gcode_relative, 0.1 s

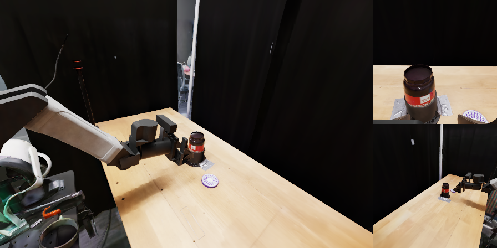R 589 72 105, 98 7 -18, 8 -100 1, 74. Camera 321 -329 480, 49 74 -47, 85 -53 5

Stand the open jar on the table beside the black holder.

G91 G1 X10.5 Y7.4 Z1.0 A0.0 B0.2 C0.2 S74.0
